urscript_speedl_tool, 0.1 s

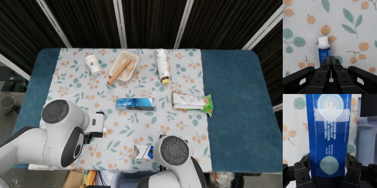R 74 741 14, 0 100 0, -5 0 -100, 55. L -225 729 109, 1 100 -1, 0 -1 -100, 1. Camera 847, -1 93 36, 100 1 0

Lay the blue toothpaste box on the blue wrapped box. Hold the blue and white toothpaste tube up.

speedl(in_tool([0.000, 0.000, 0.000, 0.00, 0.00, 0.00]), a=5) # right
rq_move(90) # right
speedl(in_tool([-0.061, -0.028, 0.080, 0.00, 0.00, -0.14]), a=5) # left
rq_move(131) # left
